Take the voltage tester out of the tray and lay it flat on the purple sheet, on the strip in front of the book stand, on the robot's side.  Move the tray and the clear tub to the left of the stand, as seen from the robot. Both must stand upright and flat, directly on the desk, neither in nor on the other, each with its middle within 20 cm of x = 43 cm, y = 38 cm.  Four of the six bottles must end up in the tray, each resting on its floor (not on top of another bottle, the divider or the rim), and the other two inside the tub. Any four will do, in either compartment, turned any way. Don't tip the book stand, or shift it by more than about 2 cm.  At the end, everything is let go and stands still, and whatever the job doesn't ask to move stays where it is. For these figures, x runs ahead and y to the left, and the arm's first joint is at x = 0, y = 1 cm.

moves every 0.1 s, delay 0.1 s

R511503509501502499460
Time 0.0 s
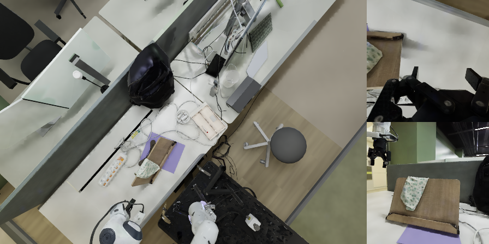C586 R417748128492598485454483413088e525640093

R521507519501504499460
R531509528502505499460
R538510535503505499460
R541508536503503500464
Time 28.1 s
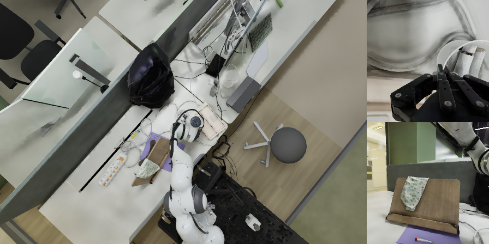C586 R512813274490599509426486566004e505690165

R499498499500500500495
hold
hold
hold
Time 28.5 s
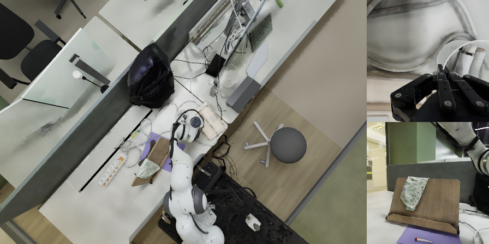C586 R512813273490599509426486566004e504690165

hold
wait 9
R500497500
R500493501
R498475500
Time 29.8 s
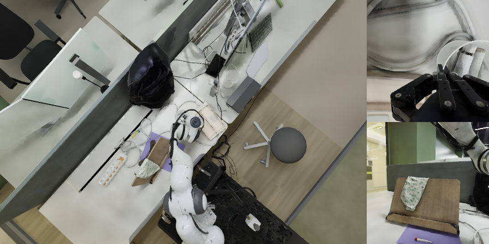C586 R511812274490599509426486565004e504689164

R497457499
R497446484499498500495
R498442467497496500495
R501455452497494500495
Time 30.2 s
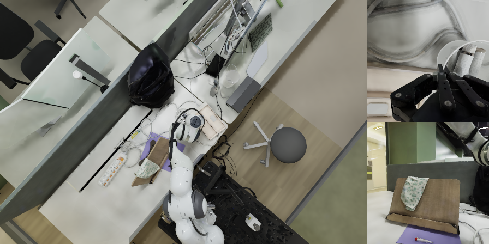C586 R511801275490599512425485564004e504684161

R503469442497492500495
R505481438497491500495
R507487438498490499495
R507488441499490499495
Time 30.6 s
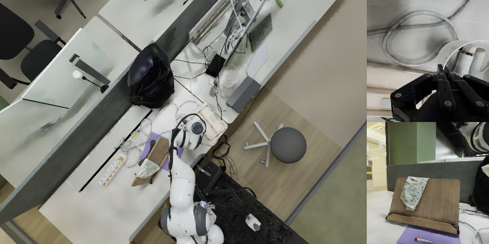C586 R511791262488599509421485559004e505670152

R507486444500490499495
R505484445500490499495
R504483446501489499495
R503482447501488500495
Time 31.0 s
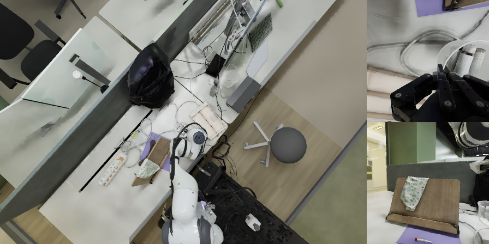C586 R513789246488599506416487552004e507661143

R500482448501488500495
R498482448501488500495
R496482450502489500495
R493483451502489500495
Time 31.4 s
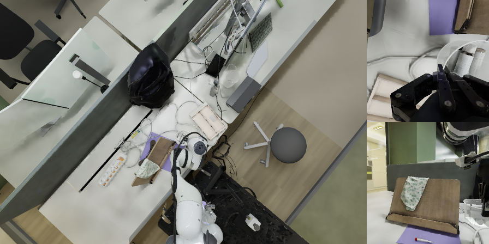C586 R513786231487599504410487542004e512652133

R490483451502489500495
R489483453502489500495
R487483454502490500495
R485482455502491501495
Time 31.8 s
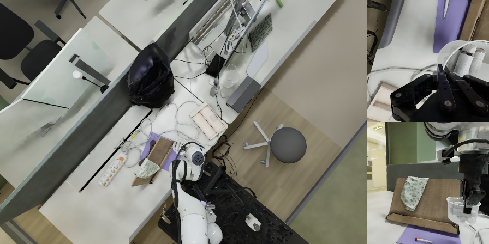C586 R510784217488599502406488531004e518646123

R484482457503492501495
R481482458503493501495
R479483459503493501495
R477483460503493501495
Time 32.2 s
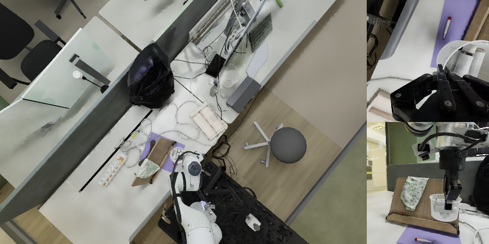C586 R505781202487599500403488521004e526642112

R475484462503494501495
R474484463503494501495
R474484465503495501495
R474484465503495501495
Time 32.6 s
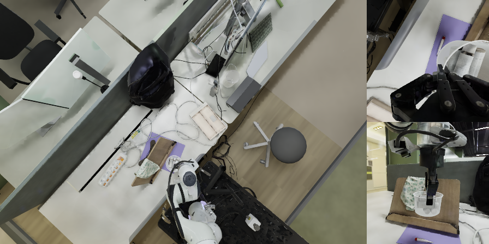C586 R498779189487599499402487512004e534640103

R474485466503495501495
R474485466503495500495
R473486466503495500495
R471486466502494500495
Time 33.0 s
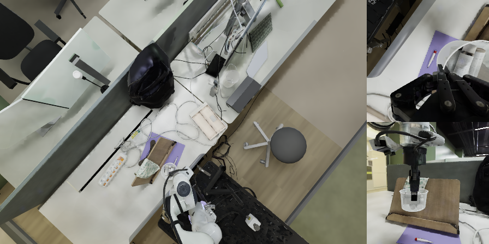C586 R490777177486599499401486504004e540640095

R471486467502494500495
R471486467502494500495
R471487467501494500495
R471488467501494500495
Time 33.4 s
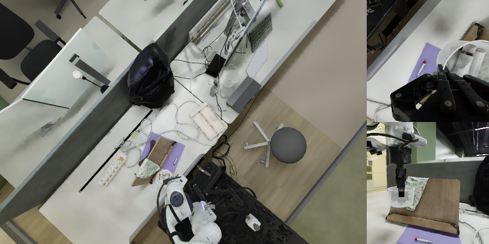C586 R481776166486599499401486496004e544641089

R470489467501494500495
R468489466500494500495
R467490467500494500495
R465491467500494500495
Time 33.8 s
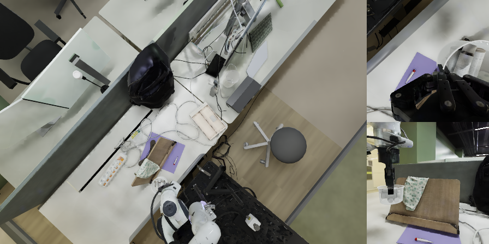C586 R473775154486599498402486486004e547642086

R464492467500494500495
R464494468500494500495
R462495468500494500495
R461497469500494500495
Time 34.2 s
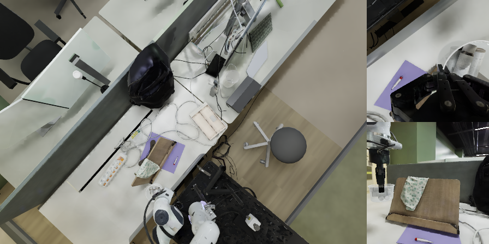C586 R464775143487599497404486477004e547642086

R460498471500495500495
R457501473500494500495
R454502475500494500495
R452504476500494500495
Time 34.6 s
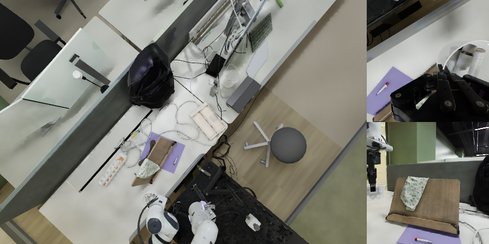C586 R455775132487599495406486468004e546642087

R450506476500494500495
R449507476500494500495
R448508476500494500495
R447510476500494500495
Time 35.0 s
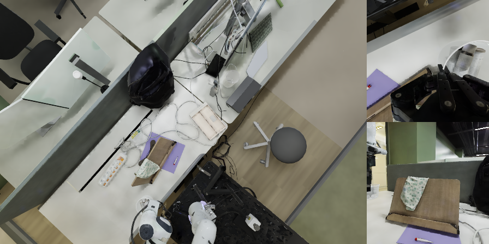C586 R445777123487599494410486459004e538640091

R446512476500494500495
R446513476500494499495
R445515476500494499495
R444517476499494500495
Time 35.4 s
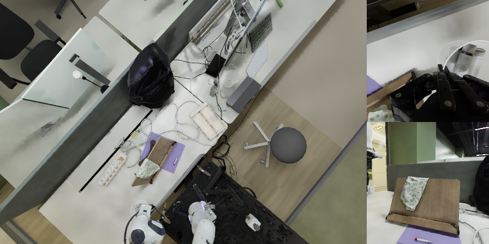C586 R435780115488599494414486451004e527640093

R444518476499494500495
R444520476499493500495
R443520477499493500495
R443521477499493500495
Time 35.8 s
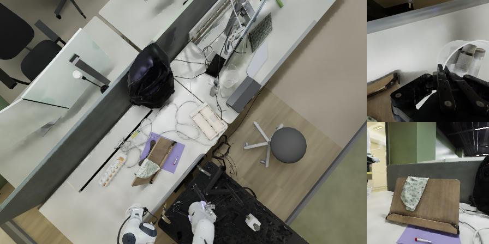C586 R423784107489599493418487444004e514641095

R443521477499492500495
R443522477499492500495
R444522477500491500495
R444523477500491501495
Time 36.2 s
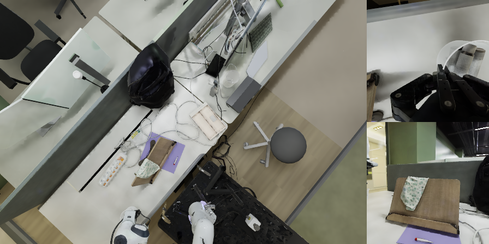C586 R412789100490599491423487438004e502645096

R444524477500491501495
R445524477500491501495
R445524476500491500495
R444524476500491500495
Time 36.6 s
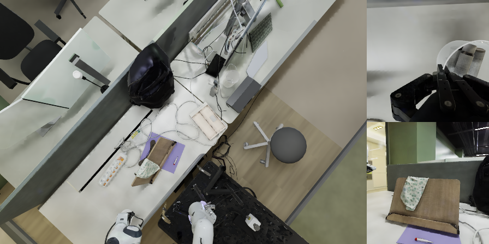C586 R400794093490599490429486431004e490650096

R446523477500491500495
R458519483500494499495
R468523488500496499495
R476525492500497498495
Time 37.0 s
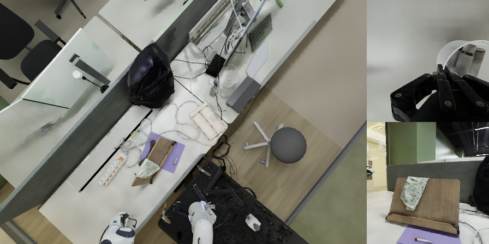C586 R389799086490599490434486426004e481656095

R480526495
R481525496500498499495
R482522496
R482519497
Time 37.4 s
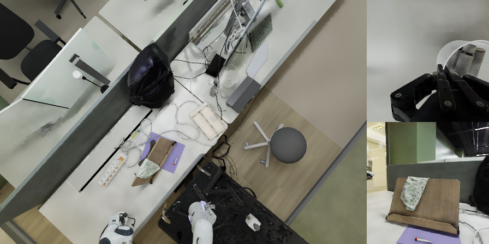C586 R386805085492599490436487425004e476660095

R484514497
R485513498
R487513499
R488514500
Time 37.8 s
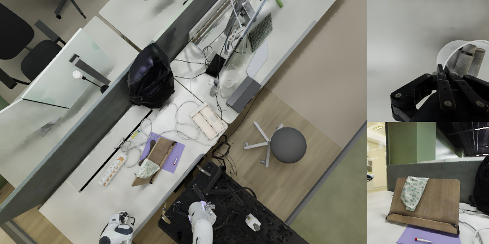C586 R385808084492599489436487425004e473663095

R488515500
R488513500
R488510500
R488507500
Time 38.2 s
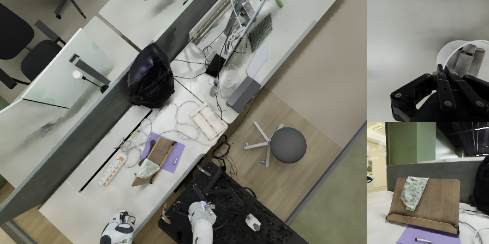C586 R385810084492599489436487425004e472664095

R488505500
R490505500
R493504500
R497503500
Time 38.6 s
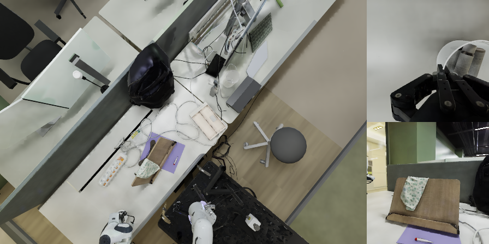C586 R383811084491599490437486424004e470666095

hold
hold
hold
hold
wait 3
